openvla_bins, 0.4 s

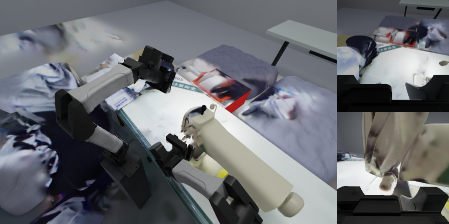R 105 168 782, 66 -49 56, 75 43 -51, 55. L -28 -116 764, 44 -3 90, 80 47 -38, 74. Camera 922, 1 -65 -76

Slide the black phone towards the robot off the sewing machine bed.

129 134 135 125 127 127 194 128 128 128 128 128 128 255
